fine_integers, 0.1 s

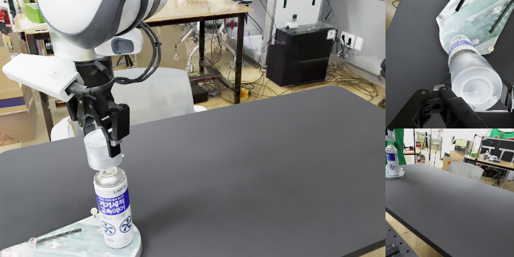R 385 396 258, -2 -2 -100, 83 55 -2, 58. Camera -148 406 605, 81 -27 -52, -32 -95 0
38457,39557,25843,-14821,-27647,406,5792

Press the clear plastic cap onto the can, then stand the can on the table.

38709,39202,26045,-14585,-27763,72,1764
